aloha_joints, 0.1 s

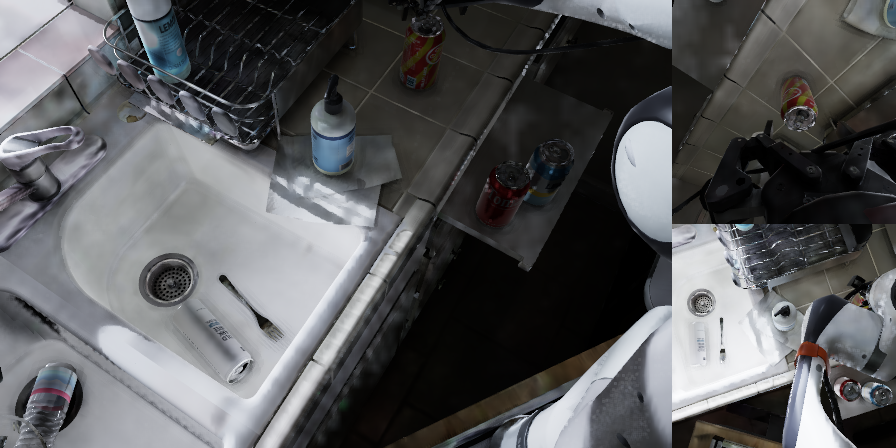R joints 26 2 -35 -115 -3 132 9, 619 -99 160, 25 -8 -97, 27 96 -1, 87. Camera 17 319 754, 46 -19 -87, -39 -92 0
[0.456, 0.030, -0.604, -2.002, -0.055, 2.297, 0.150, 1.00]

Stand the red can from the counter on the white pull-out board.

[0.448, 0.060, -0.608, -2.043, -0.026, 2.363, 0.122, 1.00]
